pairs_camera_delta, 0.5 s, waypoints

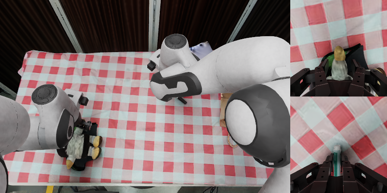R 97 -46 968, 1 39 92, 68 -68 28, 14. L -269 123 879, 1 40 92, 97 23 -11, 48. Camera 895, -1 -39 -92

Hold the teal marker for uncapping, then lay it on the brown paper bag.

R: position x=+0 y=+1 z=-4 rotation rx=+0.0 ry=+0.1 rz=+0.1 grip=-14 | L: position x=+1 y=-5 z=-14 rotation rx=+0.4 ry=+0.0 rz=+0.0 grip=+1
